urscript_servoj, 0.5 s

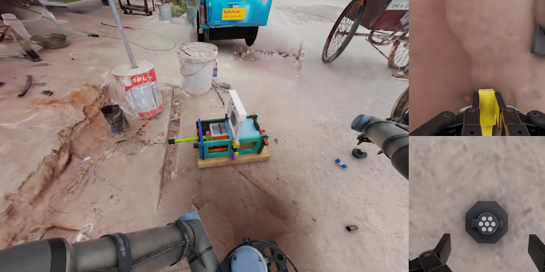R joints -121 -134 -69 -52 87 10, 621 -860 88, 19 -19 -96, -68 -74 1, 85. L joints -148 -102 -136 -16 85 18, 111 -167 21, 7 -27 -96, -98 -21 -1, 18. Camera 94 4 750, 66 6 -75, 6 -100 -3
servoj([-2.1165, -2.3361, -1.2079, -0.9062, 1.5144, 0.1716]) # right
rq_move(7) # right
servoj([-2.5822, -1.7738, -2.3800, -0.2851, 1.4872, 0.3156]) # left
rq_move(202) # left

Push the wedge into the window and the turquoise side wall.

rq_move(6) # right
servoj([-2.5659, -1.7833, -2.2274, -0.1974, 1.6267, 0.5240]) # left
rq_move(254) # left
